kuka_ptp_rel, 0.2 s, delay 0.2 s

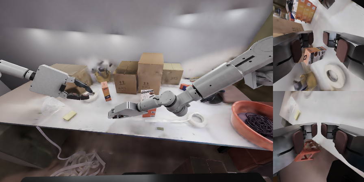R joints 10 87 136 99 3 -17 -17, 467 189 88, 30 69 -66, 28 -72 -63, 23. L joints -11 26 1 -70 44 -79 -42, 563 341 221, 24 -72 -65, -46 51 -73, 40. Torso joints 121. Base. Camera 56 2 638, 79 1 -62, -1 -100 -2

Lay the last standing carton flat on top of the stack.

R: PTP_REL {A1 0.00, A2 0.46, A3 0.00, A4 0.00, A5 0.48, A6 -0.40, A7 0.41}
R: GRIP(23.4)
L: PTP_REL {A1 -0.06, A2 -0.22, A3 -0.10, A4 -0.33, A5 0.23, A6 0.11, A7 0.09}
L: GRIP(35.7)
